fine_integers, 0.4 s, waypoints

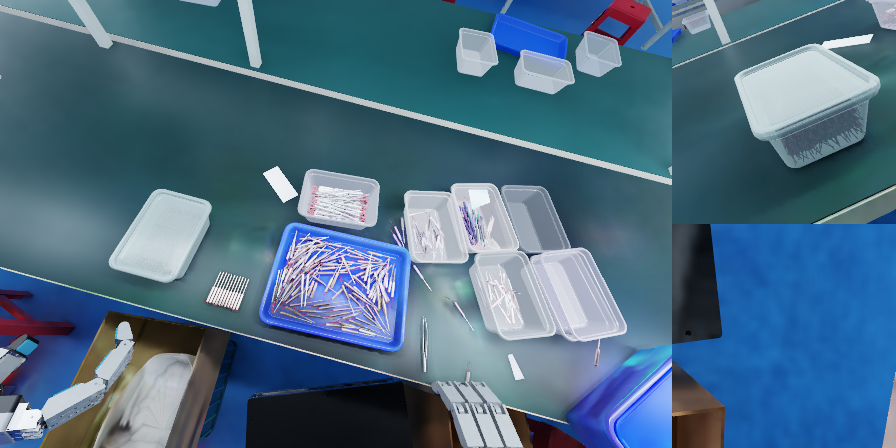R 152 -184 5, 12 2 -99, -76 64 -8, 117, tips -101 -42 147, -148 -179 139, -119 -197 137, -92 -217 133. L 391 472 107, 94 -1 -35, -1 -100 1, 106, tips -104 46 145, -136 172 142, -106 187 141, -75 199 139. Camera 348 62 631, 41 -12 -90, -9 -99 10
15176,-18368,508,-12846,27377,-428,11713,-10085,-4225,14730,-14754,-17908,13913,-11920,-19713,13650,-9220,-21703,13338,39114,47244,10652,25714,-76,17788,10633,-10377,4555,14464,-13563,17234,14171,-10555,18679,14096,-7456,19890,13889

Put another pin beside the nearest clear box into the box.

18411,-22551,3672,-12716,27382,-293,9890,-10067,-4506,14638,-13842,-16682,14294,-11008,-18394,14035,-8203,-20119,13791,39134,47154,10606,25712,-76,17786,10881,-10254,4636,14440,-13534,17188,14181,-10451,18507,14128,-7452,19882,13890
